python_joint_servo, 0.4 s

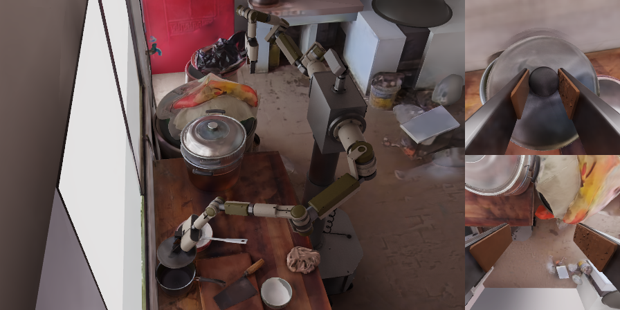R joints -145 -15 107 -69 119 37, 307 -477 560, 0 0 -100, 1 -100 0, 84. L joints 19 67 -49 -61 43 -30, 801 355 176, 56 -4 -82, -15 -99 -5, 34. Camera 735 1571 1932, -11 -71 -70, -99 16 0
right.servo_j([-2.524, -0.270, 1.864, -1.209, 2.079, 0.641])
right.gripper.move(0.084)
left.servo_j([0.338, 1.175, -0.863, -1.062, 0.746, -0.530])
left.gripper.move(0.034)

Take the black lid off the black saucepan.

left.servo_j([0.272, 1.162, -1.223, -0.860, 0.914, -0.616])
left.gripper.move(0.000)
